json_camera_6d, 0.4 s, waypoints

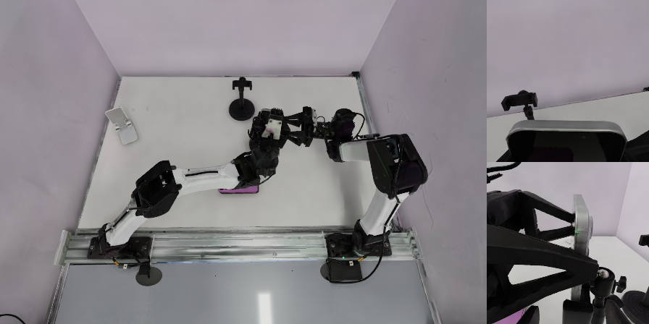R 136 -115 892, -100 -9 5, 10 -91 40, 53. L 87 -142 854, 12 -89 44, 98 16 6, 71. Camera 948, -1 -45 -89
{"right": {"position": [0.136, -0.115, 0.892], "rotation": [-0.007, -0.406, -0.914, 0.098, -0.910, 0.403], "gripper": 0.053}, "left": {"position": [0.087, -0.142, 0.854], "rotation": [0.129, -0.421, -0.898, 0.985, 0.162, 0.065], "gripper": 0.071}}

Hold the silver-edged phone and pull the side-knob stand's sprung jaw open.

{"right": {"position": [0.125, -0.115, 0.908], "rotation": [-0.009, -0.435, -0.900, 0.117, -0.894, 0.431], "gripper": 0.013}, "left": {"position": [0.088, -0.146, 0.851], "rotation": [0.136, -0.418, -0.898, 0.983, 0.167, 0.071], "gripper": 0.030}}
